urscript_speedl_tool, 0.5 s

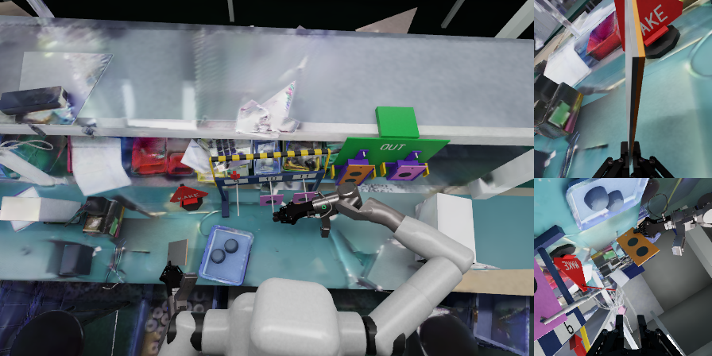R 48 955 262, -92 37 -15, -7 -52 -85, 15. L -355 1139 125, -33 34 88, 79 60 6, 4. Camera 1222, 2 92 39, 100 -2 0

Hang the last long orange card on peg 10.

speedl(in_tool([0.002, 0.050, 0.108, -0.34, -0.80, 0.51]), a=5) # right
rq_move(195) # right
speedl(in_tool([0.135, 0.084, -0.002, -0.59, 0.50, -0.82]), a=5) # left
rq_move(255) # left
